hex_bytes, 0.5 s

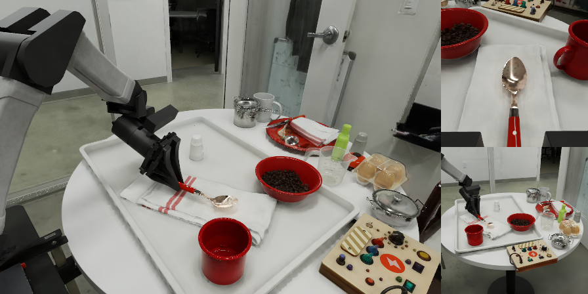R -84 409 517, 81 47 -34, -38 -3 -93, 13. Camera 449, 2 50 87, 100 -4 0

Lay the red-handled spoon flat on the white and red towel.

79B8068317FA80A7E9FFF
